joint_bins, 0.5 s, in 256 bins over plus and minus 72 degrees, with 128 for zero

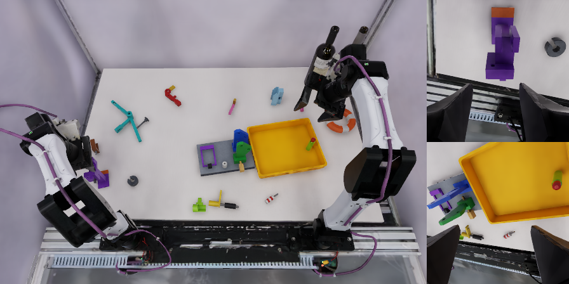R joints -5 98 100 -72 -19 16, 351 -269 233, 34 30 -89, -23 -89 -39, 84. L joints 38 78 65 -63 6 23, 193 454 149, 25 6 -97, 26 -97 0, 50. Camera -170 12 970, 49 3 -87, 1 -100 -3

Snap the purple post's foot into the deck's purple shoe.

128 128 128 128 128 128 255 126 128 115 141 128 128 153
